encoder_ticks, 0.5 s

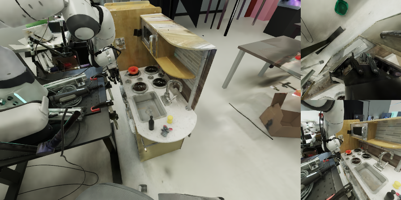R joints 1 79 37 -101 -95 141 136, 397 364 -35, 9 -4 -100, 57 82 2, 40. Camera 431 -603 662, 19 68 -71, 96 -27 0
2054,2951,2463,900,972,3649,3592,40

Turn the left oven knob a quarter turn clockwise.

2065,2948,2465,905,979,3637,3598,40
